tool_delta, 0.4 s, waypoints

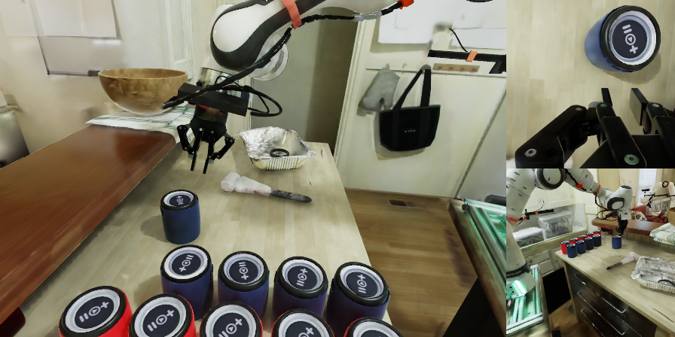R -116 293 577, -21 95 -23, -98 -21 3, 22. Camera 440, 2 45 89, 100 -4 0

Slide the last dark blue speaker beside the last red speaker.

R500513517493501516499
